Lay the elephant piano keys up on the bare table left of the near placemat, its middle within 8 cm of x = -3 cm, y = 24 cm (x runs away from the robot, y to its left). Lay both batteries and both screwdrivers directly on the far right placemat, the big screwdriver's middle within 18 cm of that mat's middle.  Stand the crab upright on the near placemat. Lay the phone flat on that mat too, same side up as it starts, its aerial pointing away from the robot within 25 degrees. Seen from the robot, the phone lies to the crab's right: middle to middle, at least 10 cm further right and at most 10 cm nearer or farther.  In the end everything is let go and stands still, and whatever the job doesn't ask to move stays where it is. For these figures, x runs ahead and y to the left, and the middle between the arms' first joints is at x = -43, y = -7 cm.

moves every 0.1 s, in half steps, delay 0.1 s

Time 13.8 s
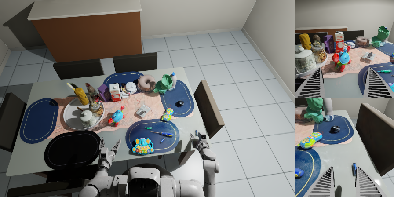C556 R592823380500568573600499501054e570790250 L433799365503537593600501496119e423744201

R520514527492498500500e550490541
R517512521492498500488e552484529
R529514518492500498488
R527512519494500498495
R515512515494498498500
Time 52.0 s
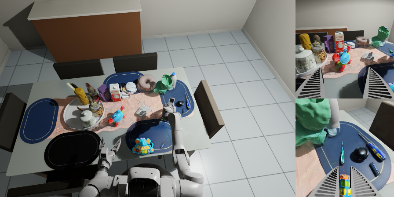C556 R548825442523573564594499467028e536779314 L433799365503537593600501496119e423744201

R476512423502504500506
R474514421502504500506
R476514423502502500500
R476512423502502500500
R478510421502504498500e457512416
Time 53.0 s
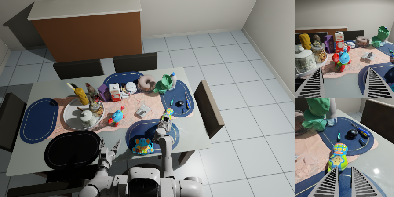C556 R538826406528568568592499462033e520787275 L433799365503537593600501496119e423744201

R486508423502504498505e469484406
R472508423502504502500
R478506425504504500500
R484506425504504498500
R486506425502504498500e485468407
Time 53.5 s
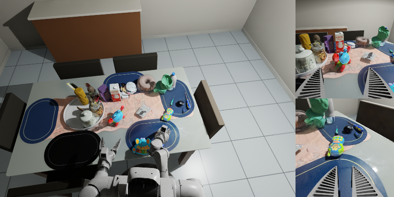C556 R534826388532564569591499459036e518785255 L433799365503537593600501496119e423744201

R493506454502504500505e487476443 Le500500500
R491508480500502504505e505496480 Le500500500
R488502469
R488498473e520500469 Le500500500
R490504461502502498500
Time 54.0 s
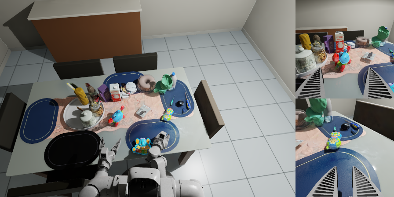C556 R532827379533564569591499457039e519783243 L433799365503537593600501496119e423744201

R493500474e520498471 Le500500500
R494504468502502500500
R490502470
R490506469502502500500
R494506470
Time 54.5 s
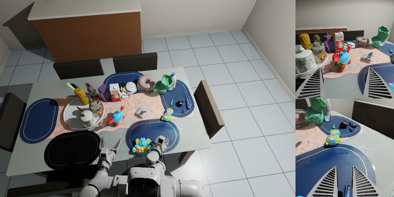C556 R530827372535562570590499456039e523781235 L433799365503537593600501496119e423744201

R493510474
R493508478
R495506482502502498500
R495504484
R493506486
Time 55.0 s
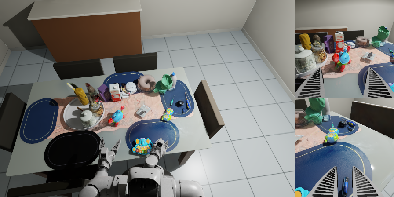C556 R529829367536561570589499455039e525780230 L433799365503537593600501496119e423744201

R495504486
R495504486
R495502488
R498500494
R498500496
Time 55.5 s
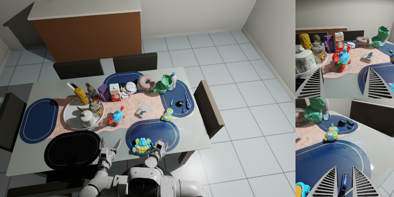C556 R528830365536562570589499455039e525778228 L433799365503537593600501496119e423744201

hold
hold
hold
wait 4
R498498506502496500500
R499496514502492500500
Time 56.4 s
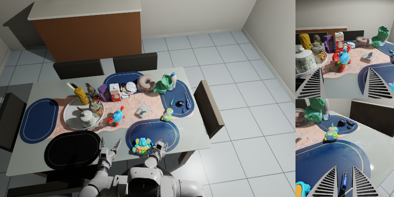C556 R528830364536561571590499456039e526779228 L433799365503537593600501496119e423744201

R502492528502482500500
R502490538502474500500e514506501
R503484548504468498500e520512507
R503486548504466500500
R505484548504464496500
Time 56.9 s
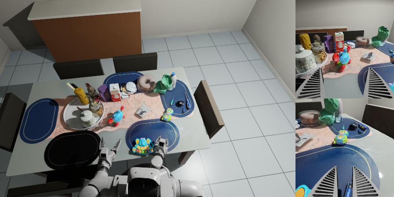C556 R529828374518559579598500478039e533782230 L433799365503537593600501496119e423744201

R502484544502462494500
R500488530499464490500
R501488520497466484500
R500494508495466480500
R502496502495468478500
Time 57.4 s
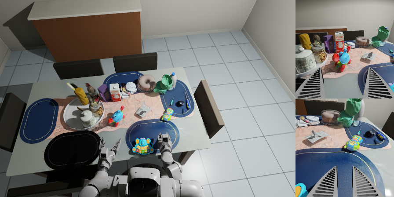C556 R529826380498560580599490510039e550789240 L433799365503537593600501496119e423744201

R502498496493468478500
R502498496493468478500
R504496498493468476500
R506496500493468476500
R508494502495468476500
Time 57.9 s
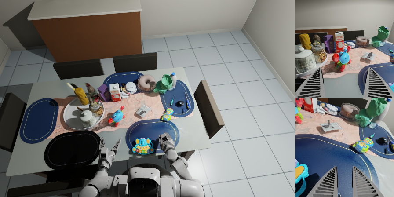C556 R528827378486567573589475539039e571789254 L433799365503537593600501496119e423744201

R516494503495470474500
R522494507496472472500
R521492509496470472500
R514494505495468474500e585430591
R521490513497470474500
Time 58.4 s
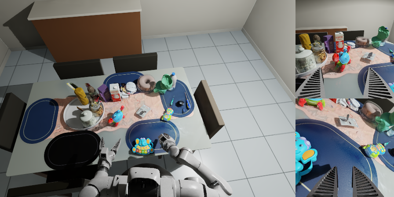C556 R529827376481575563567463564039e596778275 L433799365503537593600501496119e423744201

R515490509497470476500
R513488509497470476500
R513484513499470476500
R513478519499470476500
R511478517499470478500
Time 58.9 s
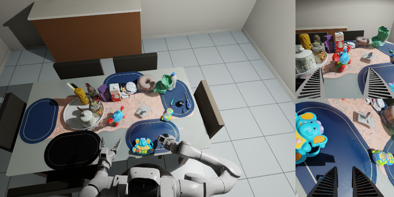C556 R529830372479584550538459583039e608761293 L433799365503537593600501496119e423744201

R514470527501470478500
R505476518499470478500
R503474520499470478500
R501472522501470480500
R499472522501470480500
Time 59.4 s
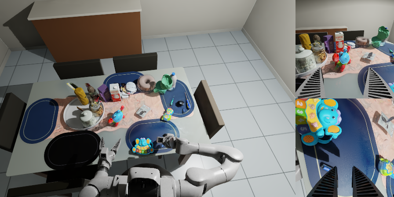C556 R531829372484590540505460591039e610745307 L433799365503537593600501496119e423744201

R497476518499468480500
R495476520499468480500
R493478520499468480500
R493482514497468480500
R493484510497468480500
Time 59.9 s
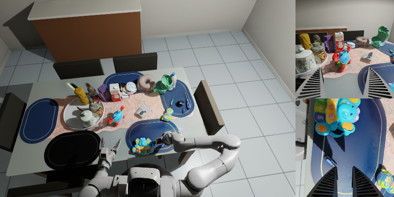C556 R532828372491595531471468590040e608730320 L433799365503537593600501496119e423744201

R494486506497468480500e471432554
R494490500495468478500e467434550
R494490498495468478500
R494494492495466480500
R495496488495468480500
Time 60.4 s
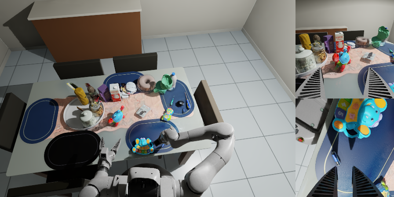C556 R531828370501597523442482579040e600717331 L433799365503537593600501496119e423744201

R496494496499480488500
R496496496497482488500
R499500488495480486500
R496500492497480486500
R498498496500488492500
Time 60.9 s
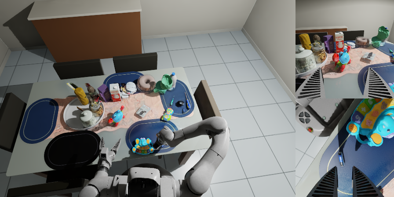C556 R530828368509597521427492568040e593711337 L433799365503537593600501496119e423744201

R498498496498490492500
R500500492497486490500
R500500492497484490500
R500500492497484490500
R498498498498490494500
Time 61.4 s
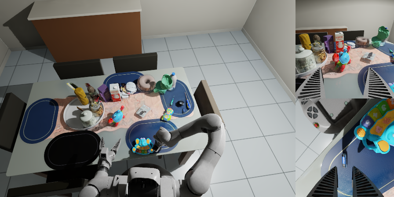C556 R530829366514597520420500559040e589708340 L433799365503537593600501496119e423744201

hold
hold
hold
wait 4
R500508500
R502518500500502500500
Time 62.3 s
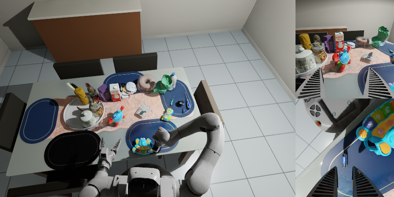C556 R530829366515597520419501558040e587707341 L433799365503537593600501496119e423744201

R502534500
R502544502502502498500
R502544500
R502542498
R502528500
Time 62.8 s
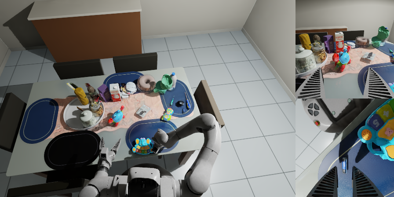C556 R530838366516597520419501559040e585712342 L433799365503537593600501496119e423744201

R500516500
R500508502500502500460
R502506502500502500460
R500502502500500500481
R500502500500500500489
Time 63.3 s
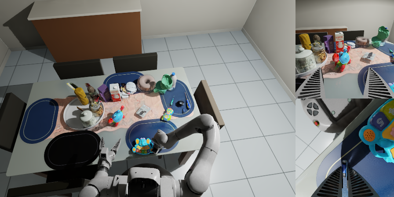C556 R530839366516597520419501559012e584715343 L433799365503537593600501496119e423744201

R500502500500500502489
R500502500500500502489
R500496500
R500490498
R500480498
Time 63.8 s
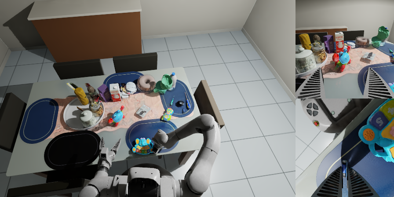C556 R530839366516597520419501559012e585714342 L433799365503537593600501496119e423744201

R500474498
R498470500
R498468500
R498474500
R498482500
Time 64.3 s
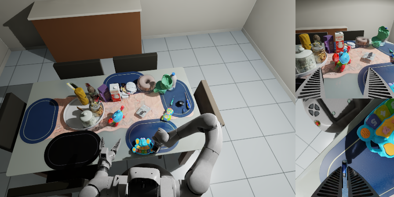C556 R530832366516597520419501559012e586710342 L433799365503537593600501496119e423744201

R498490498
R498496498
hold
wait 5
R507500510500498500490
R511500521500496500490
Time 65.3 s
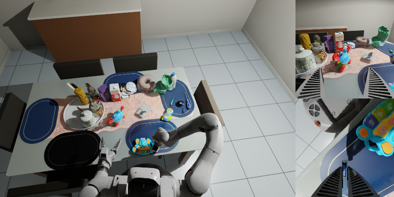C556 R530831366515597519419501559012e587708341 L433799365503537593600501496119e423744201

R527500547502492498490
R534500564502486500490
R523498549502490500490
R525496551502492500490
R532500562502488500490
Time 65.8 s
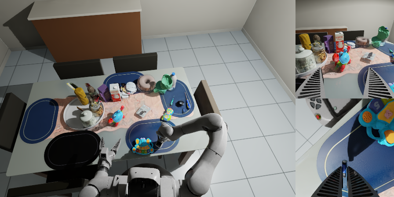C556 R536831377514597520414501551012e591705338 L433799365503537593600501496119e423744201

R536498572502486500490
R523498545502492500490
R525498545502492500490
R533502558502488500490
R540500570502486500490
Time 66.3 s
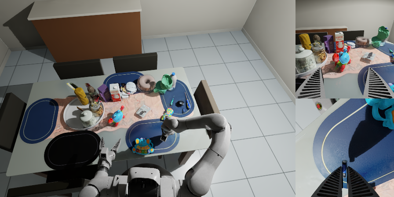C556 R541831389511597522410501543012e594703336 L433799365503537593600501496119e423744201

R527500545500492500490
R526500543500492498490e508512496
R533502558502488498490e506516498
R540504564500486500490
R524504539500492500490
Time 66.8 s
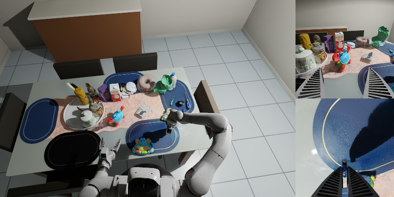C556 R548830403509597524406501533012e595704335 L433799365503537593600501496119e423744201

R526504539500492498490
R531504554500486500490
R538504564500484500490
R526506537500492498490
R524506537500492498490
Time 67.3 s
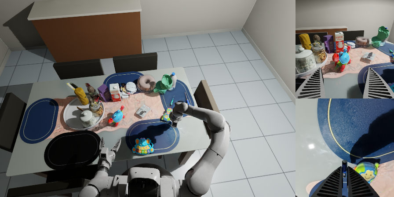C556 R556830416507597524403501524012e593706337 L433799365503537593600501496119e423744201

R529504554500486500490
R536502564500484500490
R522504537500490498490
R522510537500492498490e481534513
R527514555500488500490e467548520
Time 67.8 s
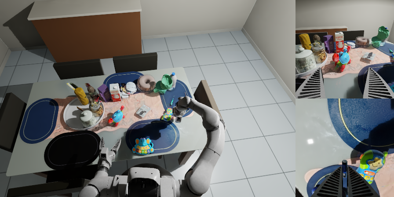C556 R561829428504597525401500514012e589710340 L433799365503537593600501496119e423744201

R533520544498488498490
R522528535498490498490
R518536537500490500490
R513542519500494498490
R506542502
